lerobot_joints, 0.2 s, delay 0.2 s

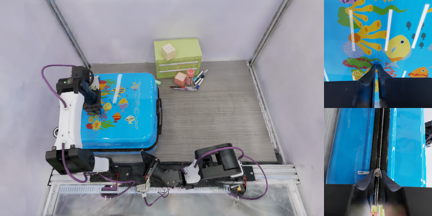R joints 98 115 36 74 37 -88, 68 132 116, 48 88 -7, 3 6 100, 12. L joints 7 80 90 -83 1 1, 243 330 238, 29 2 -96, 10 -100 1, 0. Camera -154 9 951, 50 3 -87, 0 -100 -4
{"right_j1.pos": 97.7, "right_j2.pos": 114.5, "right_j3.pos": 35.6, "right_j4.pos": 74.3, "right_j5.pos": 36.8, "right_j6.pos": -87.8, "right_grip.pos": 13, "left_j1.pos": 6.5, "left_j2.pos": 80.2, "left_j3.pos": 89.9, "left_j4.pos": -82.5, "left_j5.pos": 1.0, "left_j6.pos": 0.5, "left_grip.pos": 0}

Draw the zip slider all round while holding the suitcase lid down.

{"right_j1.pos": 98.3, "right_j2.pos": 122.7, "right_j3.pos": 51.4, "right_j4.pos": 68.4, "right_j5.pos": 37.8, "right_j6.pos": -88.8, "right_grip.pos": 0, "left_j1.pos": 6.2, "left_j2.pos": 82.0, "left_j3.pos": 88.3, "left_j4.pos": -83.1, "left_j5.pos": 0.5, "left_j6.pos": 0.3, "left_grip.pos": 0}
